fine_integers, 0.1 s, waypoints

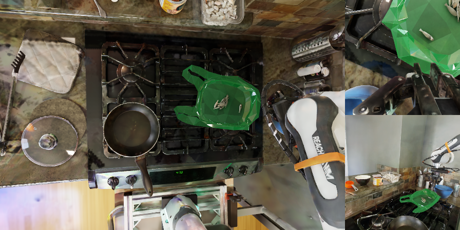R 465 -284 171, 0 2 -100, 90 44 1, 20. Camera 452 209 770, -1 -21 -98, 0 -98 21
46527,-28373,17140,-16644,-26531,-327,1970

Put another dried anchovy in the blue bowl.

46538,-18373,16140,-17231,-26261,-41,2022
